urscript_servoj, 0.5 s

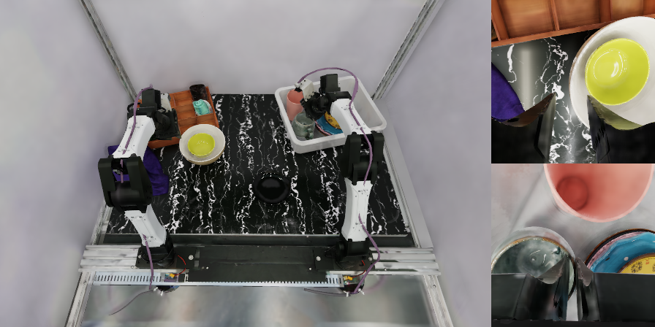R joints 5 131 117 -38 -16 -38, 567 -231 108, 56 32 -76, 68 -71 20, 6. L joints 4 103 86 -42 8 -8, 430 308 142, 53 -10 -84, 11 -98 19, 32. Camera -186 23 975, 51 1 -86, 1 -100 -1
servoj([0.0840, 2.2913, 2.0334, -0.6598, -0.2810, -0.6556]) # right
rq_move(238) # right
servoj([0.0730, 1.7995, 1.5068, -0.7244, 0.1399, -0.1332]) # left
rq_move(159) # left

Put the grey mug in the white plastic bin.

servoj([0.0885, 2.2783, 1.8830, -0.4909, -0.3010, -0.6377]) # right
rq_move(255) # right
